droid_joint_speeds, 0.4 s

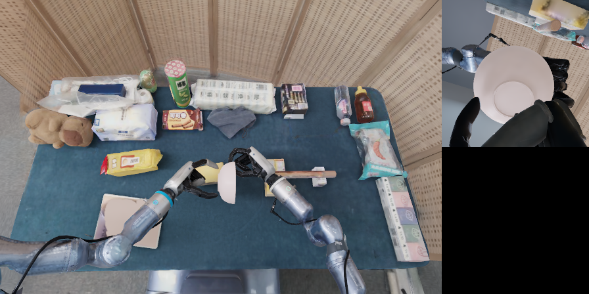R joints 19 -121 76 -66 -41 -24 -20, 446 -33 168, -19 96 20, 98 19 4, 2, tips -19 102 100, -44 115 129, -43 84 83, -61 79 77, -73 80 61. L joints -47 -87 -22 -105 31 45 -11, 392 4 169, 2 -100 0, 95 2 -32, 86, tips 20 79 134, 31 154 141, 29 76 82, 46 81 73, 59 83 56. Camera 231 -15 860, 37 1 -93, 4 -100 1

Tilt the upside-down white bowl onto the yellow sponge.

[0.00, 0.00, 0.00, 0.00, 0.00, 0.01, 0.00, 1.00, 0.000, 0.000, 0.000, 0.000, 0.000, 0.000, 0.000, 0.000, 0.000, 0.000, 0.000, 0.000, 0.000, 0.000, 0.000, -0.02, -0.02, 0.00, 0.02, 0.01, 0.00, 0.00, 0.59, -0.008, 0.029, -0.024, 0.006, -0.039, 0.003, 0.000, 0.000, 0.000, 0.000, 0.000, 0.000, 0.000, 0.000, 0.000]
